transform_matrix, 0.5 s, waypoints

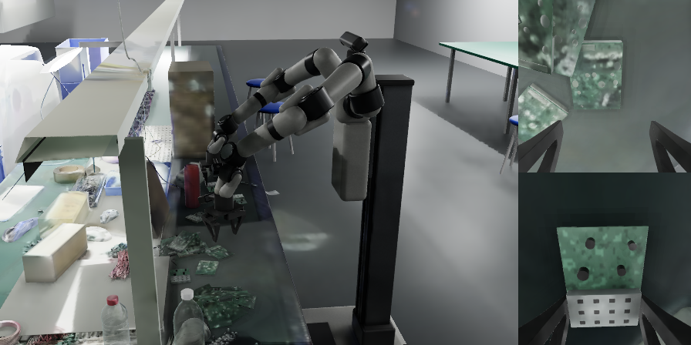R 455 -289 24, 1 2 -100, 98 17 2, 54. L 436 271 73, -1 -3 -100, -83 -56 2, 72. Camera 492 1795 828, -10 -93 -34, -99 11 0
right matrix: -0.175 0.985 0.015 0.455 0.985 0.174 0.018 -0.289 0.015 0.018 -1.000 0.024; gripper: 0.054
left matrix: 0.561 -0.828 -0.007 0.436 -0.827 -0.561 -0.027 0.271 0.019 0.021 -1.000 0.073; gripper: 0.072

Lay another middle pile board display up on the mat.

right matrix: -0.177 0.984 0.014 0.456 0.984 0.176 0.020 -0.289 0.017 0.018 -1.000 0.020; gripper: 0.044
left matrix: 0.561 -0.828 -0.003 0.437 -0.828 -0.561 -0.008 0.275 0.005 0.007 -1.000 0.061; gripper: 0.073
